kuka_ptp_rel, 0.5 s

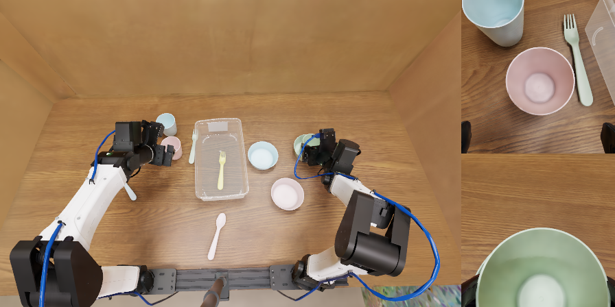R joints -21 101 46 17 -22 -15, 441 -351 82, 82 8 -57, 10 -100 0, 76. L joints -2 91 66 -30 6 10, 410 209 141, 55 -15 -82, -25 -97 0, 93. Camera 67 -33 814, 43 0 -90, -3 -100 -1

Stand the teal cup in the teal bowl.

R: PTP_REL {A1 0.15, A2 0.00, A3 0.32, A4 -0.41, A5 -0.21, A6 -0.16}
R: GRIP(91.6)
L: PTP_REL {A1 -0.53, A2 4.23, A3 -0.36, A4 4.78, A5 -0.11, A6 -0.27}
L: GRIP(92.8)
